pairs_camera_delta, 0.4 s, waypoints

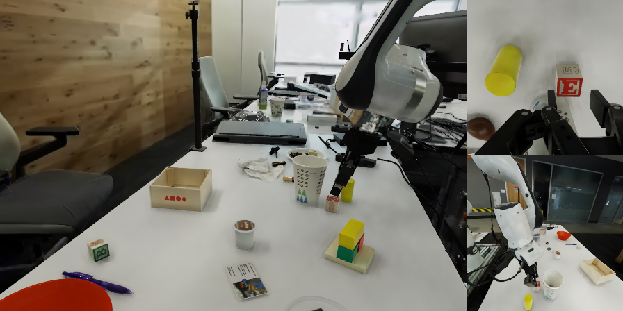R 256 80 779, -25 86 44, -43 31 -85, 41. Camera 400, 1 -94 -34

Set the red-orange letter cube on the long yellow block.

position x=-1 y=+40 z=+15 rotation rx=-0.2 ry=+0.0 rz=+0.1
